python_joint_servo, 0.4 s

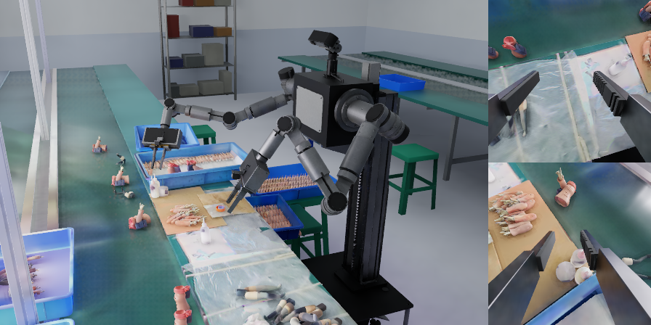R joints 159 -80 -55 -34 14 95 -81, 641 -316 151, 34 58 -74, 86 -52 -1, 30. L joints -128 -74 123 -123 -26 112 -32, 517 313 229, 52 -15 -84, -25 -97 1, 62. Camera 943 1614 869, -32 -88 -34, -94 34 0
right.servo_j([2.773, -1.392, -0.962, -0.594, 0.237, 1.657, -1.415])
right.gripper.move(0.030)
left.servo_j([-2.235, -1.286, 2.148, -2.138, -0.454, 1.947, -0.566])
left.gripper.move(0.062)

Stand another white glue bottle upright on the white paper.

right.servo_j([2.770, -1.319, -0.857, -0.492, 0.186, 1.621, -1.556])
left.gripper.move(0.061)
